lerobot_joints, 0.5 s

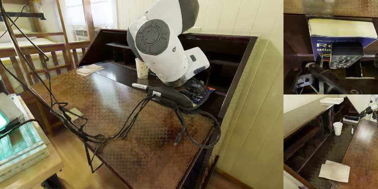R joints -41 35 -8 -108 91 137 -127, 541 -458 55, 77 8 -64, -10 100 1, 84. Camera 60 -665 299, 65 60 -47, 68 -73 0
{"j1.pos": -41.2, "j2.pos": 34.5, "j3.pos": -8.3, "j4.pos": -107.7, "j5.pos": 90.8, "j6.pos": 136.9, "j7.pos": -126.9, "grip.pos": 100}

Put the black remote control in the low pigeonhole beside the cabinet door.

{"j1.pos": -41.2, "j2.pos": 36.8, "j3.pos": -7.9, "j4.pos": -106.0, "j5.pos": 92.4, "j6.pos": 137.3, "j7.pos": -128.4, "grip.pos": 100}
